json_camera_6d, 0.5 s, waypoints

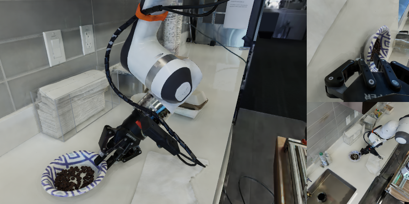R -133 160 554, -69 73 1, -58 -54 -61, 29. Camera 435, 2 -89 -46
{"arm": {"position": [-0.133, 0.160, 0.554], "rotation": [0.439, 0.421, -0.793, -0.579, -0.542, -0.609], "gripper": 0.029}}

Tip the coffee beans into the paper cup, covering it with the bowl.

{"arm": {"position": [-0.143, 0.166, 0.554], "rotation": [0.446, 0.422, -0.789, -0.570, -0.546, -0.614], "gripper": 0.024}}
